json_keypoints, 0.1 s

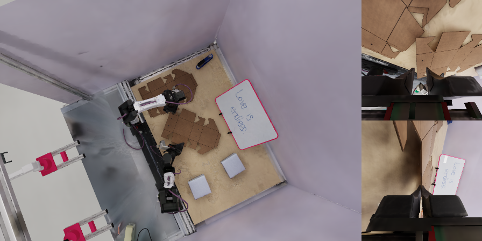R 229 8 56, 68 58 -45, 45 14 88, 2. L 259 237 111, 0 -10 -99, 72 -69 7, 36. Camera 236 43 1490, 4 8 -100, 89 -45 0
{"right": {"points": [147.4, -61.0, 109.8, 224.6, 6.6, 46.7, 234.4, 9.7, 65.7]}, "left": {"points": [259.8, 249.7, 230.2, 279.5, 218.2, 112.8, 239.3, 256.2, 109.0]}}

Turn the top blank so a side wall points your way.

{"right": {"points": [158.1, -93.1, 112.8, 235.8, -23.1, 53.1, 244.9, -20.9, 70.8]}, "left": {"points": [246.5, 264.1, 231.2, 275.8, 212.9, 123.0, 236.7, 250.3, 109.2]}}
